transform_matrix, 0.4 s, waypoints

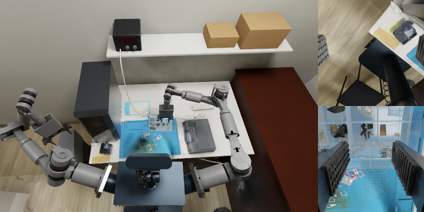R 427 -87 93, -1 0 -100, 0 -100 0, 45. L 199 502 325, -4 -3 -100, 68 -73 0, 81. Camera -134 -25 1243, 51 -1 -86, 0 -100 2
right matrix: 1.000 0.003 -0.007 0.427 0.003 -1.000 -0.002 -0.087 -0.007 0.002 -1.000 0.093; gripper: 0.045
left matrix: 0.730 0.683 -0.037 0.199 0.682 -0.731 -0.032 0.502 -0.049 -0.002 -0.999 0.325; gripper: 0.081

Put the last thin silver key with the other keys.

right matrix: 1.000 0.004 -0.001 0.426 0.004 -1.000 0.003 -0.089 -0.001 -0.003 -1.000 0.100; gripper: 0.080
left matrix: 0.730 0.682 -0.036 0.199 0.682 -0.731 -0.032 0.502 -0.048 -0.001 -0.999 0.325
